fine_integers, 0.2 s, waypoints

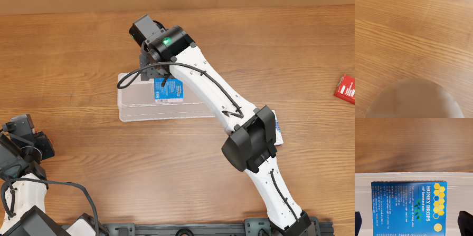R 437 45 151, 33 1 -94, 2 -100 0, 96. L 276 426 81, 69 22 -69, 31 -95 0, 28. Camera 30 31 907, 33 -1 -94, -3 -100 0
43731,4466,15089,-30952,-364,-5210,9559,27646,42591,8101,-27426,-4367,-11827,2794

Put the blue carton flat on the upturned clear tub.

44032,4665,18338,-30844,-348,-5475,9660,27637,42581,8047,-27401,-4397,-11864,2492
